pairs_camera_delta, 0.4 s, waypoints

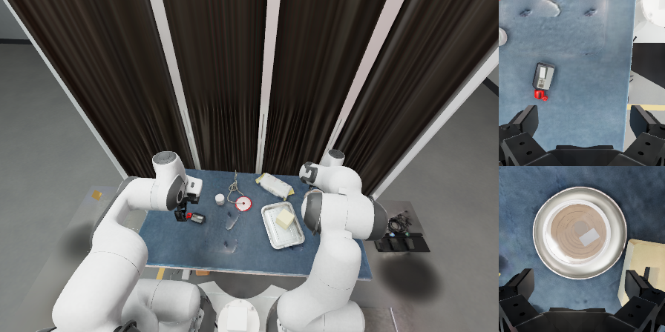R 379 154 1234, -1 63 77, 75 51 -41, 85. L -259 182 930, -1 64 77, -5 77 -64, 85. Camera 1161, 1 -63 -78

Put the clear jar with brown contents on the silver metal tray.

R: position x=+7 y=+24 z=+53 rotation rx=+0.1 ry=+0.0 rz=+0.0
